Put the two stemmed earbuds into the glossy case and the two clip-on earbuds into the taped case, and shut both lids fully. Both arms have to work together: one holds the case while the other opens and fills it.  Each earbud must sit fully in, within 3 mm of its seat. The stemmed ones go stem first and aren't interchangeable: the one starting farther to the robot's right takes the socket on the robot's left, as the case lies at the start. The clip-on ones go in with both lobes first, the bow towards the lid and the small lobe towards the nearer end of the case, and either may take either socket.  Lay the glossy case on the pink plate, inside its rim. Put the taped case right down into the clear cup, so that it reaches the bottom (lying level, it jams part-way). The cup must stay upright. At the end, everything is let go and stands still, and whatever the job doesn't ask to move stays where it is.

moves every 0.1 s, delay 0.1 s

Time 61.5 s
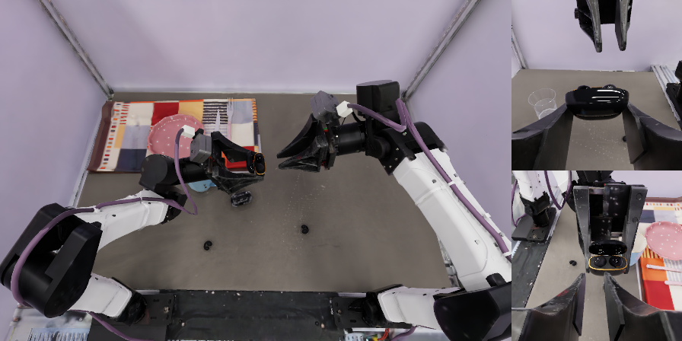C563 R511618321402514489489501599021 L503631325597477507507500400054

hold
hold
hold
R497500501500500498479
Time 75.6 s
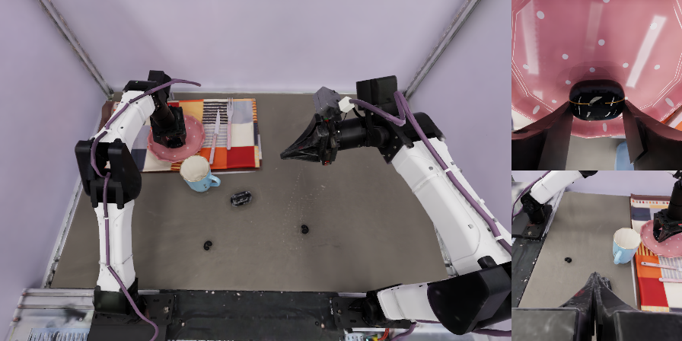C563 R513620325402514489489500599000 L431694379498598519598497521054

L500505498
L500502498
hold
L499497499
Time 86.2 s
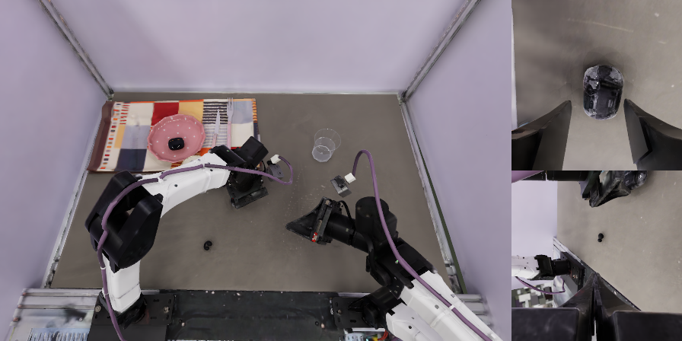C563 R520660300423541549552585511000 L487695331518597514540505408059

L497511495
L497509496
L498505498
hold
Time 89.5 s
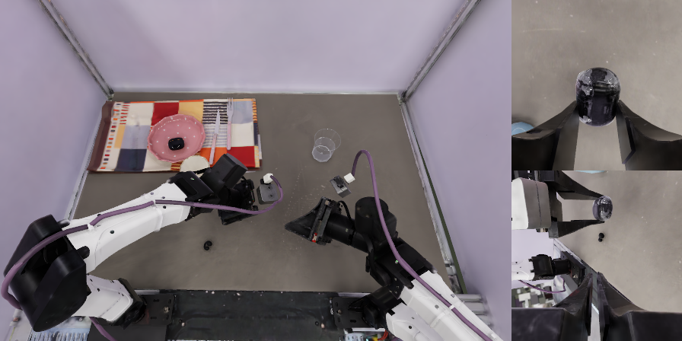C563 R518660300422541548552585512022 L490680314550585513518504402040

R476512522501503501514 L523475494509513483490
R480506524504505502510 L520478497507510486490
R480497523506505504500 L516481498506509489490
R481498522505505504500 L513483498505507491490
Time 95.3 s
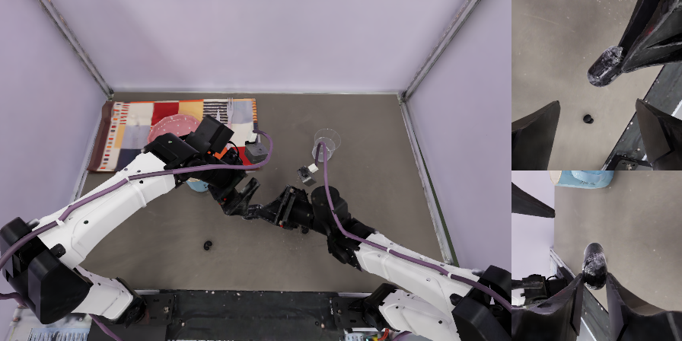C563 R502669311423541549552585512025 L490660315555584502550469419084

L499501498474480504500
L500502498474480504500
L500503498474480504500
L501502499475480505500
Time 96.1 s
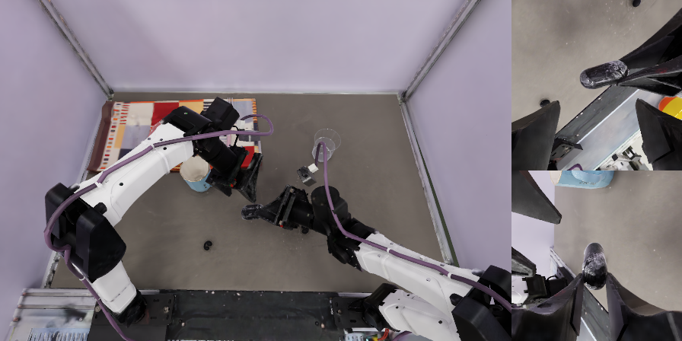C563 R502669311423541549552585512025 L492661319549586486577449462084

L502501500474480505500
L504504497477483504500
L504506494481487503500
L505507493485490502500
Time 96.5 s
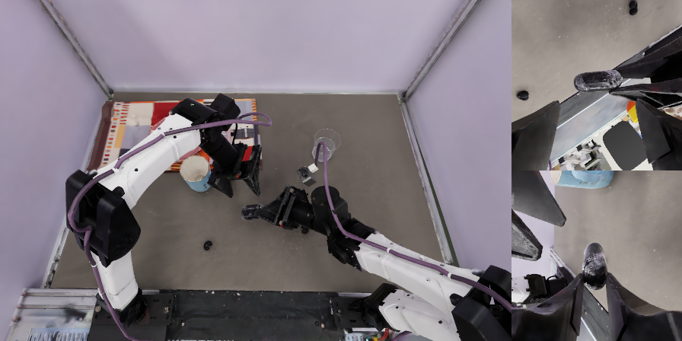C563 R502669311423541549552585512025 L493662321549585479584448484084

L504505494489494501500
L503505494492496500500
L504507494495498500500
L504509493496499500500
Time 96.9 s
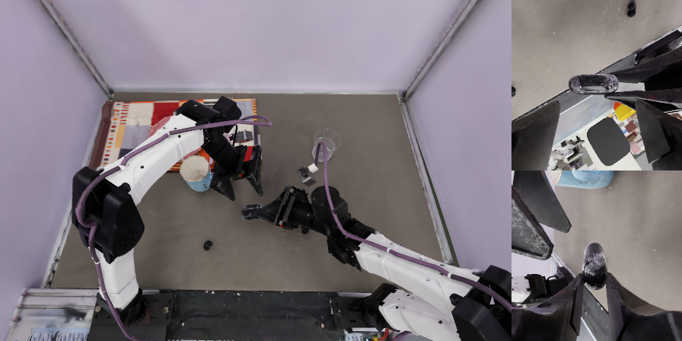C563 R502669311423541549552585512025 L494663320549584476586448496084

L504511491496500500500
L503510493496500500500
L503508494497501499500
L502505495
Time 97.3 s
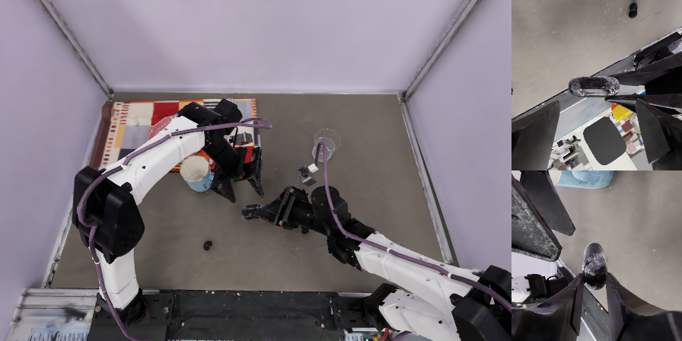C563 R502669311423541549552585512025 L495665319549584475586449498084

L501505495497501499500
L501506494497501499500
L501506494497501500500
L500505495
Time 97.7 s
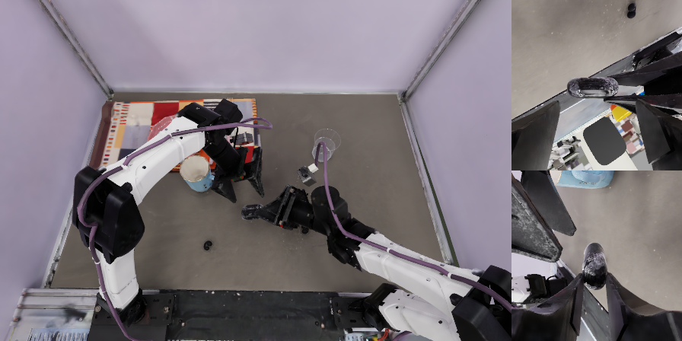C563 R502669311423541549552585512025 L495665319549583475586448498084

L501503497
L500502498
L500502498
L499501498
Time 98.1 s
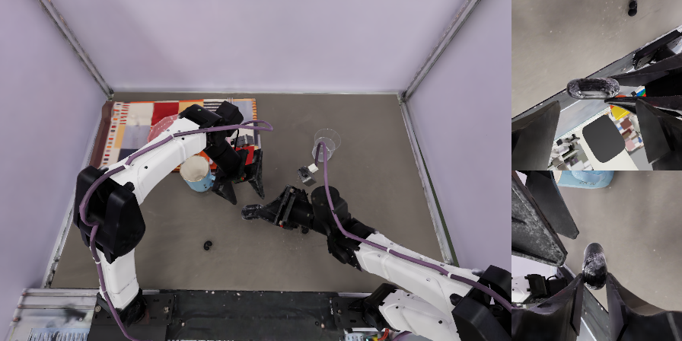C563 R502669311423541549552585512025 L495666318549583473586448499084

L500501499
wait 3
L500501500
L501503500
L504507499501500499500
L506511499
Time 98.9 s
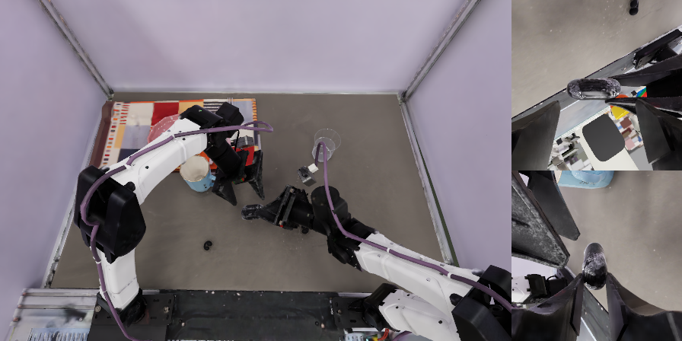C563 R502669311423541549552585512025 L496666318549583472586449499084

L506510500
L507507502502500498500
L507506503502499497500
L507508502
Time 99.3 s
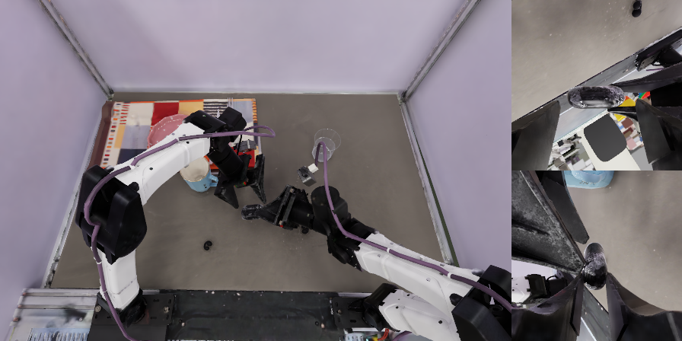C563 R502669311423541549552585512025 L497669317549582472586448498084

L506508501
L506505502
L506505503502500498500
L505503503
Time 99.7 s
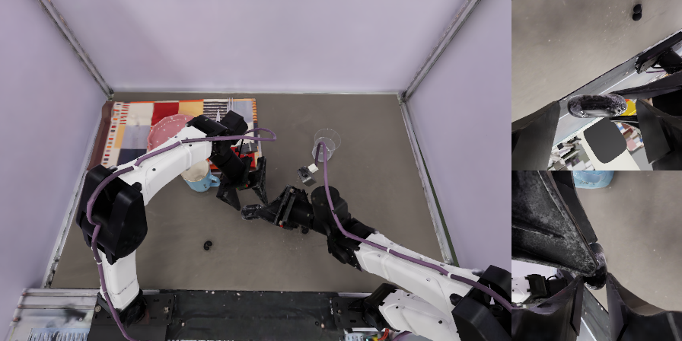C563 R502669311423541549552585512025 L498672316550582472585447498084

L503502502
L502501502
L501500501
L502500502
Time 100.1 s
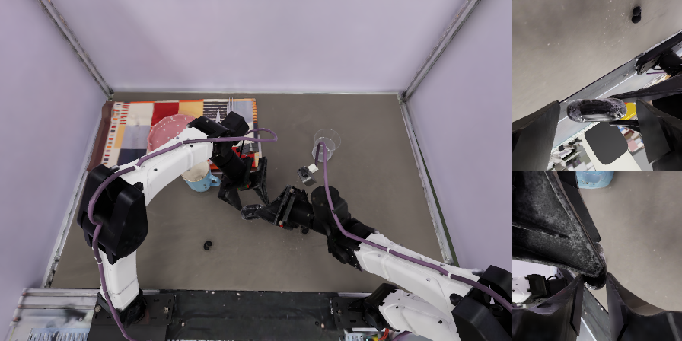C563 R502669311423541549552585512025 L499673317550582473585447497084

L501500501
hold
hold
L501499501500500500460
L501498501501500500460
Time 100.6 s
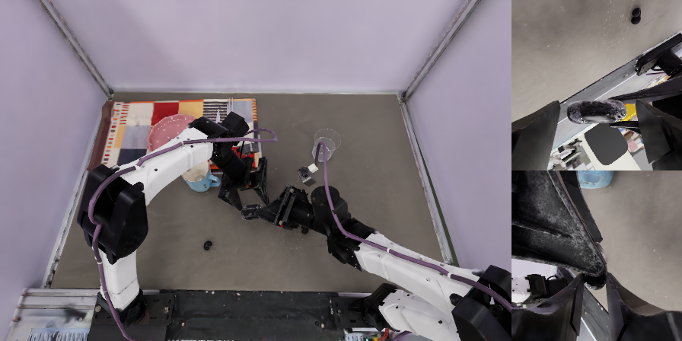C563 R502669311423541549552585512025 L499673317551582473584447497078

L500498501501500500468
L501497500500500499480
L501498500500500499480
L501498500500500499480
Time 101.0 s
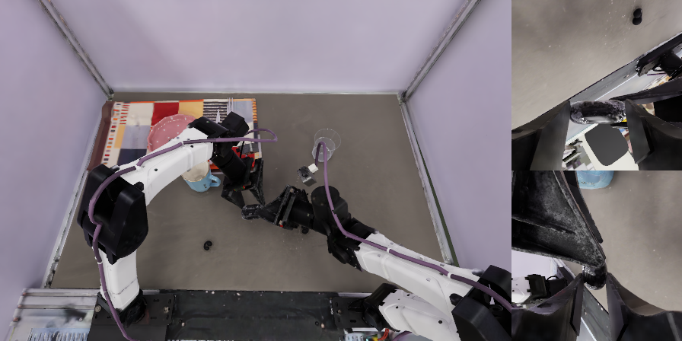C563 R502669311423541549552584512025 L499673317550582473585447497061

L501498500
L501498500
L501498500
L501498500
L501498500
L501498500
L501498500
L501498500
L501498500
L501498500
L501498500
L501498500
L501498500
L501498500
L501498500
L501498500
L501498500
L501498500
L501498500
L501498500
L501498500
L501498500
L501498500
L501498500
L501498500
R500500499502499500490 L501498500
R500500499504498500490
R501501499509494500490 L501498500
R501501498515491500490
R500502497520487500490
R500502497522485500490
R500502497523484500490
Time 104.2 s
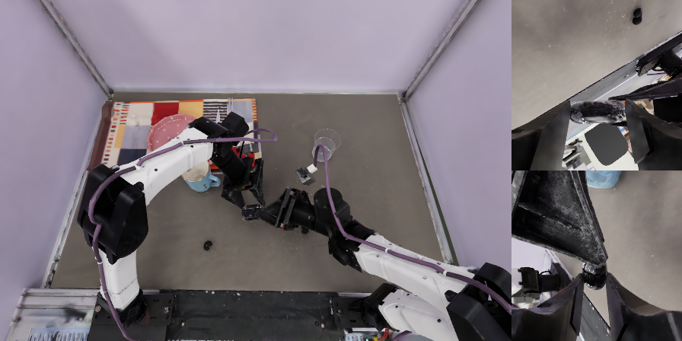C563 R502669310419535547551582526025 L498673317550582473585447497060

R501502497524484500490
R501502497525485499490
R501503497526485499490
R501503497526485499490
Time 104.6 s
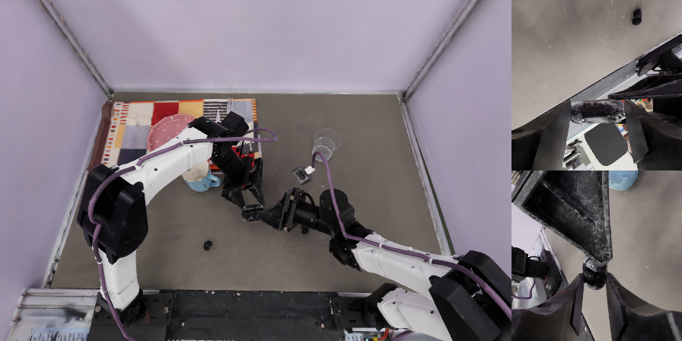C563 R502670310413526542546576546025 L498673317550582473585447497059

R501503497526485499490
R502503497525485499490
R502503498525485499490
R502504498525484499490
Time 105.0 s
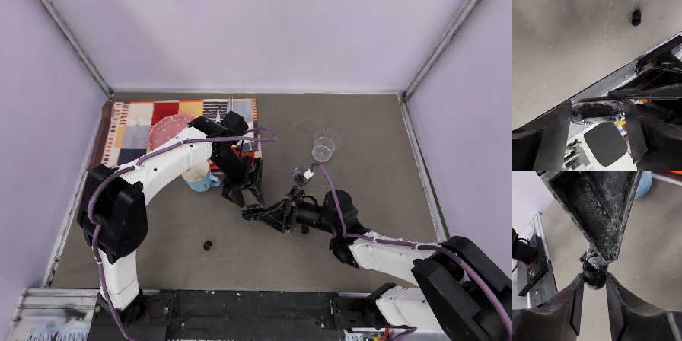C563 R503670310408518535538563568025 L498673317551582474585447498058

R502503498526485499490 L499503498501501501494
R502498499528484501490 L492509502502500505500
R500494499529484502490 L489511505503499506500
R500500500500500500490 L500500500500500500500
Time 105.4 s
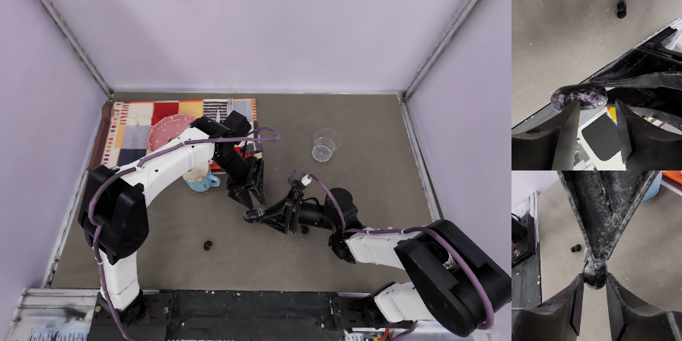C563 R503673309404513523527545585025 L502670316555578471581442498040

R500500500500500500490 L500500500
R500498501497502500490
hold
hold
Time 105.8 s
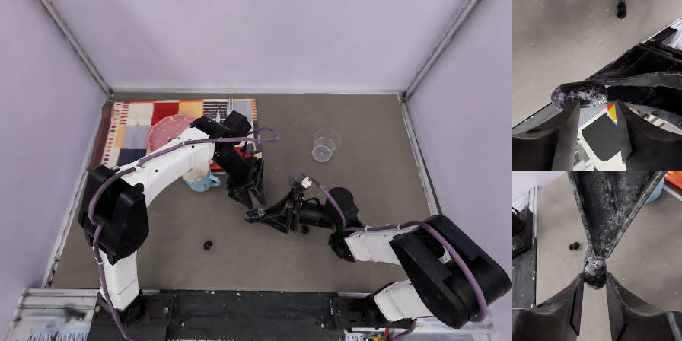C563 R504674310403513522525542587025 L502670316555578471581442498040

L500500500500500500540
L500500500500500500540
L500500500500500500530
hold
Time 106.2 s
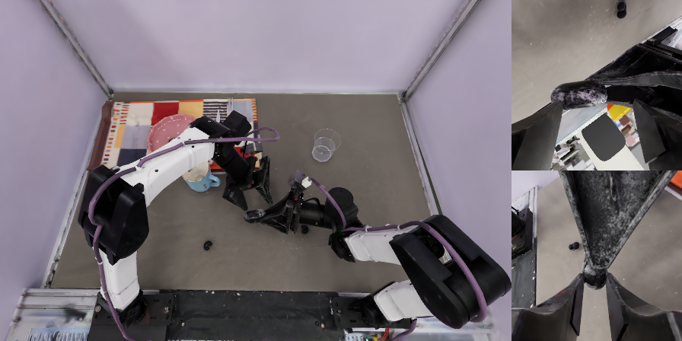C563 R504674310403513522525543587025 L502670316555578471581442498079

hold
hold
hold
hold
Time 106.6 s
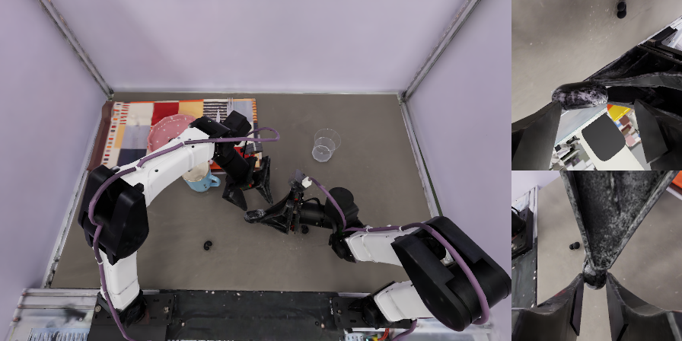C563 R504673309403513522525543587025 L502670316555578471581442498081

hold
L496497502500500501500
L491494504501500502500
L481485508502499503500
L472479512502499505500
L469479512502499506500
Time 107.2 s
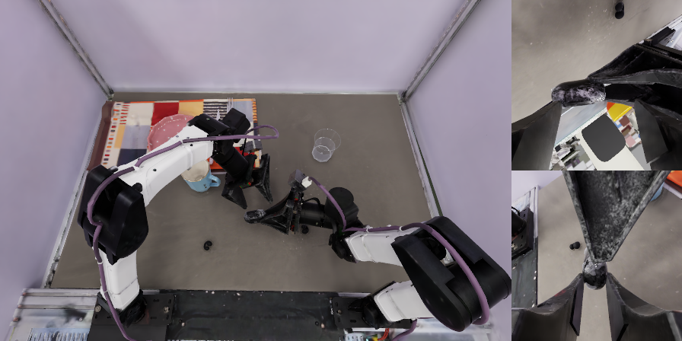C563 R504674309403513522526543586025 L501668317555578472581442498081

L472481509503500506500
L479490501502502506500
L485496497501502505500
L489499497501502504500
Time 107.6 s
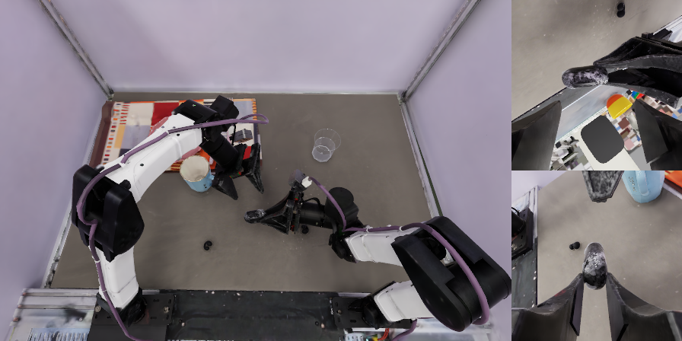C563 R504674309403513522526543586025 L496663321555580474582443499081

L491500499501501504500
L492500500502501503500
L492500501502501503500
L493499501502501503500
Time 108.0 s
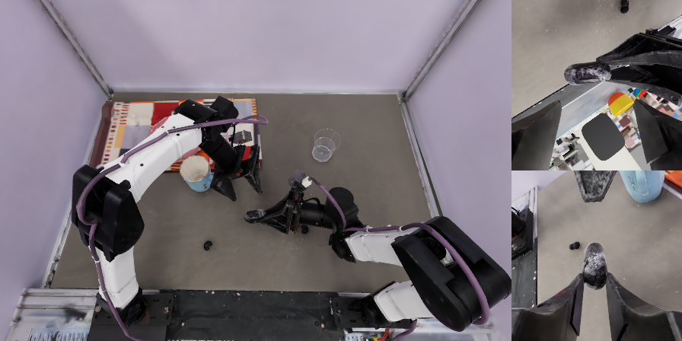C563 R504674309403513522526543586025 L495663320553580473583444498081

L495499501
L497499501
hold
hold
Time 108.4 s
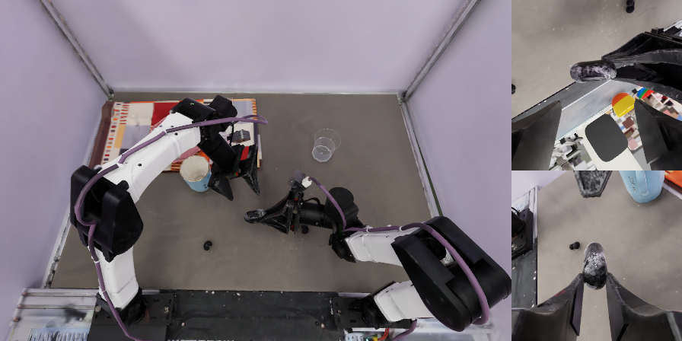C563 R504674309403513522526543586025 L493663320551582474584447497081

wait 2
R499499501499502500490
R499498501496503500490
R499497501490507500490
R498496500484510500490
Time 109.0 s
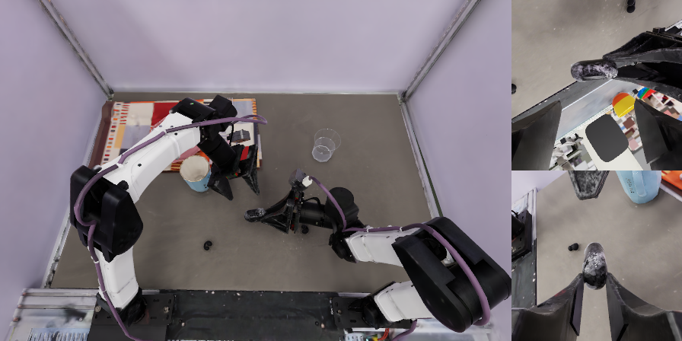C563 R504673310404513524527544586025 L493663320551582474585447496081

R497497499479513500490
R497500499475514500490
R498503500472516500490
R498504501471516499490
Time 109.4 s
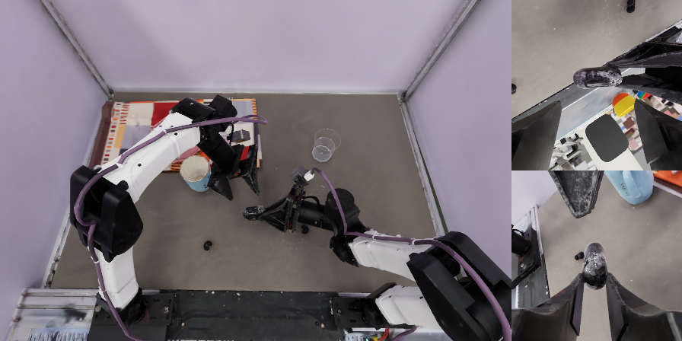C563 R503670310407516533536557574025 L493663320551582474585447496081

R498503501471517499490
R498501502472517499490
R498502501471517499490
R499503501471517499490
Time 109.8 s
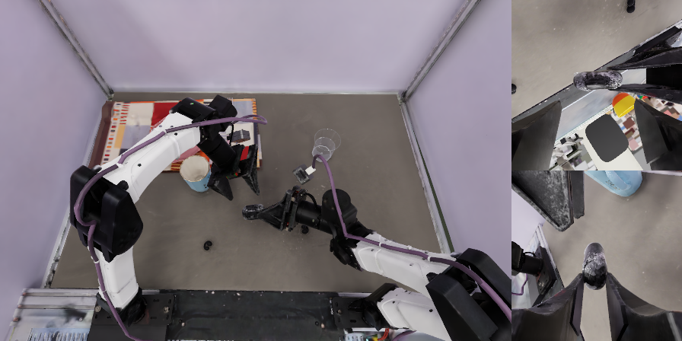C563 R503669311412524542545573552025 L493663320551582474585447496081

R499504500471517499490
R499505500472516499490
R499505500477513499490
R500506500481510498490
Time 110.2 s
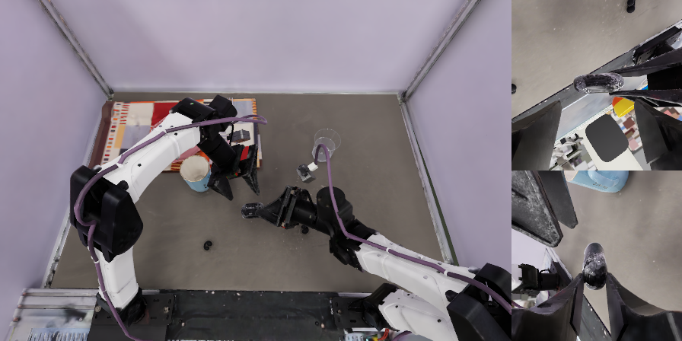C563 R502667311419534548550583526025 L493663320551582474585447496081

R500506498488507498490 L502502499
R500505498492504499490 L503504499
R499503497496502499490 L505507498
R498501498 L506509496
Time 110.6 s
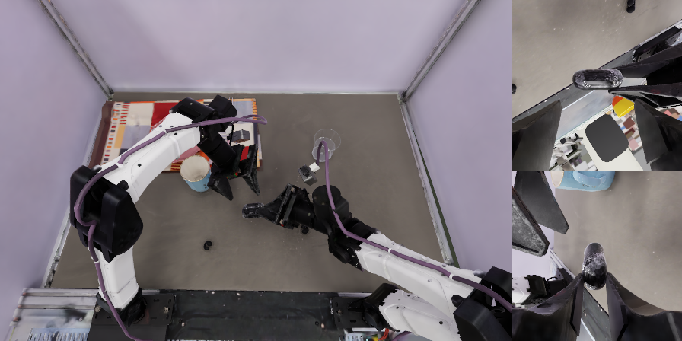C563 R503669311423540549552584512025 L493663320551582474585447496081

R498501498 L507512495
R497499498 L508514494
R497499499 L507513494
R498498500 L508512493
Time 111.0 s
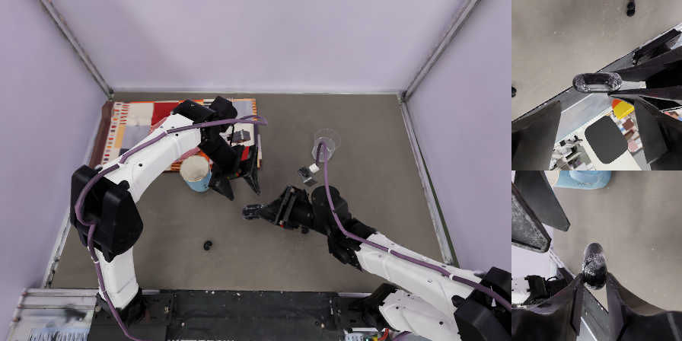C563 R502669311424542549553584510025 L493664321551582475584446497081

L507513493
L506512493
L505510494
L504507495
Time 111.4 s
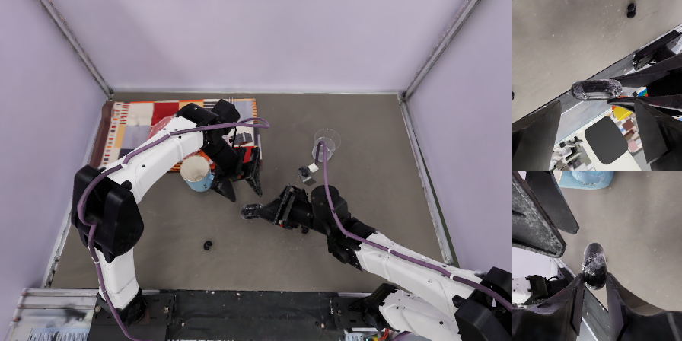C563 R502669311423541549552584511025 L494665320551582474584446497081

L503507495
L503507494
L503507494
L502507495
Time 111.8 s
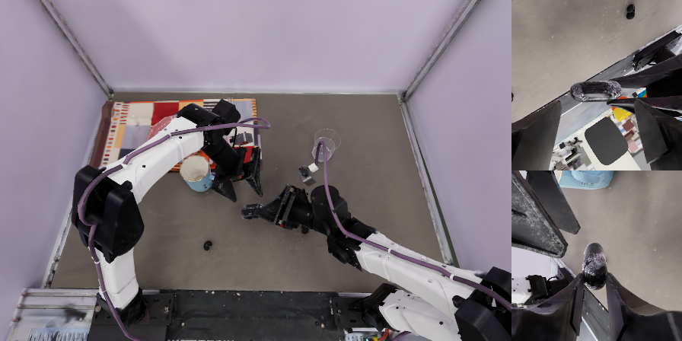C563 R502669311423541549553584511025 L495666320551582475584446497081

L501504497
L500502499
hold
hold
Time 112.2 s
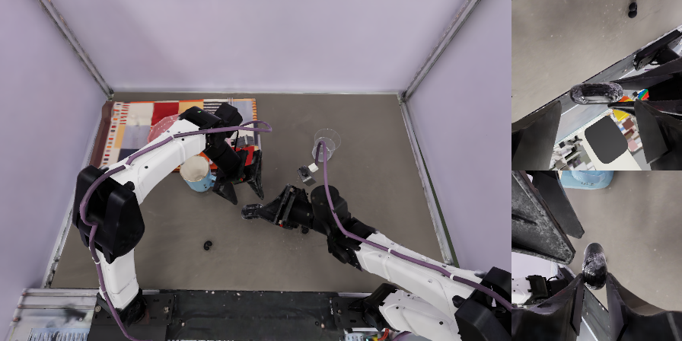C563 R502669311423541549553584511025 L495667319551582474585447497081

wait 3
L501501500
L502503499
L504506498
L506508497500500499500
L506507497
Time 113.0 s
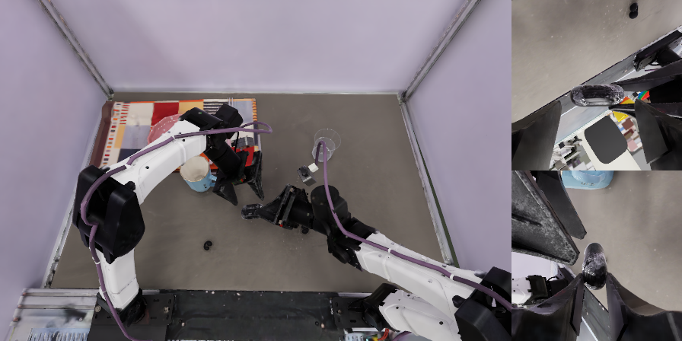C563 R502669311423541549553584511025 L496668318551582473585447497081

L507506499
L507505500
L508505499500501498500
L506504499
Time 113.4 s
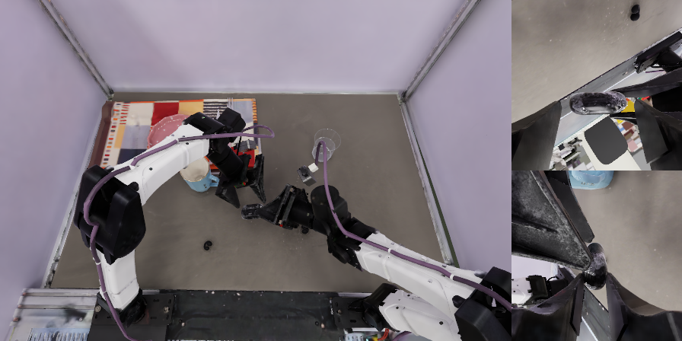C563 R502669311423541549553584511025 L497670317551582473585447497081

L505504499
L505505499
L504505499
L504504499
